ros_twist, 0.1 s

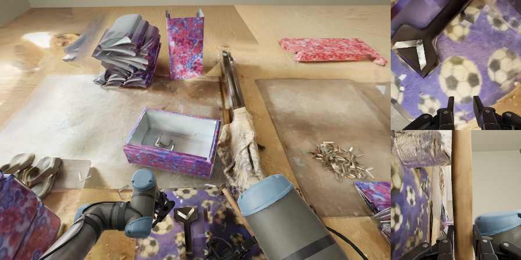R 142 -190 142, 53 -85 -1, -1 -1 100, 27. L 260 210 113, 0 0 -100, -78 62 0, 30. Camera -80 52 1005, 68 -2 -73, -3 -100 0

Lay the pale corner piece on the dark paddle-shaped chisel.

right_twist: {linear: {x: -0.005, y: -0.001, z: 0.001}, angular: {x: 0.00, y: 0.00, z: 0.00}}
right_gripper: {position: 0.000}
left_twist: {linear: {x: 0.000, y: 0.000, z: 0.000}, angular: {x: 0.00, y: 0.00, z: 0.00}}
left_gripper: {position: 0.030}
